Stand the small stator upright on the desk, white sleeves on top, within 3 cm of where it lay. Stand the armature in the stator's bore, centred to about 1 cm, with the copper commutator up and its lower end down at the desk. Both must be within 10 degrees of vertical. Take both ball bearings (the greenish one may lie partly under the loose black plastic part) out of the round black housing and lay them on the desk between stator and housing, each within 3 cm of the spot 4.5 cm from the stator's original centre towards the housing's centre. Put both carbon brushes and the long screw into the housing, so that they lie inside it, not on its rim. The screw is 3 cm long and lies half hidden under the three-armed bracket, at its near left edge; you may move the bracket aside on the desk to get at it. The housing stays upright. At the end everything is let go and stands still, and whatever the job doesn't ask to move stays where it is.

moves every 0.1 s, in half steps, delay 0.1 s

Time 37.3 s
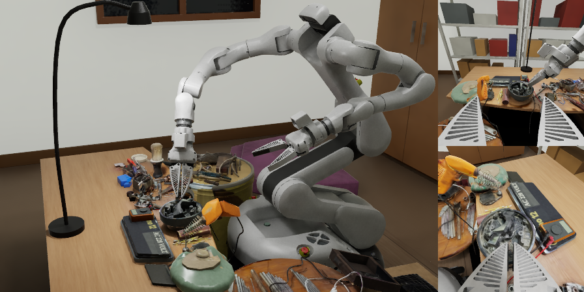C520 R461694647497583444400500505009e498605768 L530659644412537470467498594119e684604695

R505520498
R504522499
R503514499
R503512499
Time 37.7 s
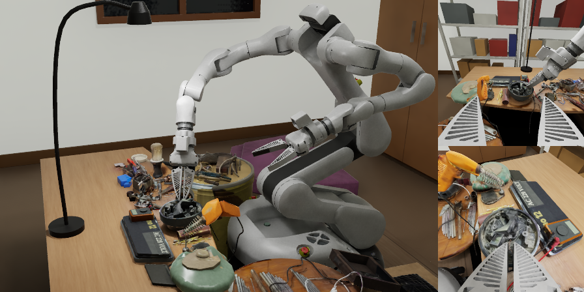C520 R463697647497583444400500504009e499606767 L530659644412537470467498594119e684604695

R503514499
R503516499
R503516499
R502516501
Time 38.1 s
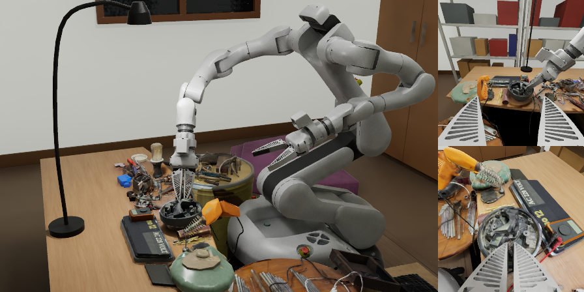C520 R463699646497583444400500504009e499607766 L530659644412537470467498594119e684604695

R502512501
R502506501
hold
hold
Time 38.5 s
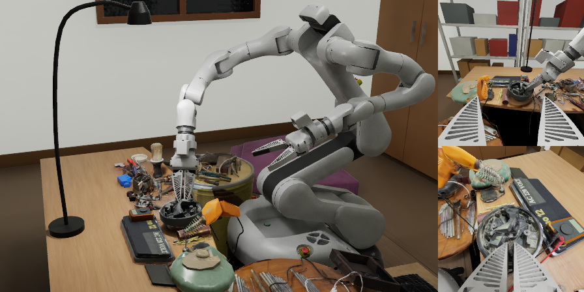C520 R463700646497583444400500504009e500608766 L530659644412537470467498594119e684604695

hold
hold
hold
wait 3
R500500500500500500514
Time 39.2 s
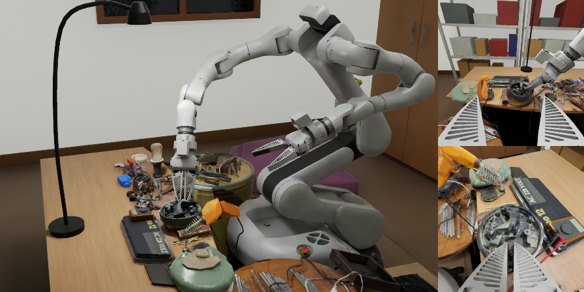C520 R463700646497583444400500504009e500608766 L530659644412537470467498594119e684604695

R500500500500500500508
hold
hold
hold
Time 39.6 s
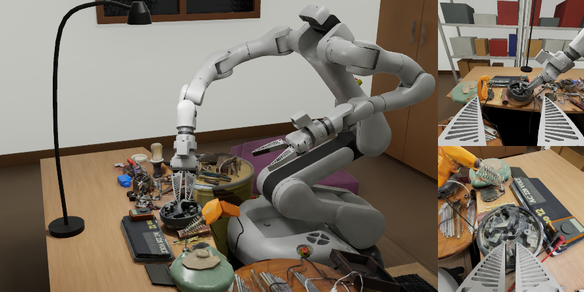C520 R463700646497583444400500504017e500608766 L530659644412537470467498594119e684604695

hold
R499492502
R499486502
R492468510500508500500
R486454514497514501500
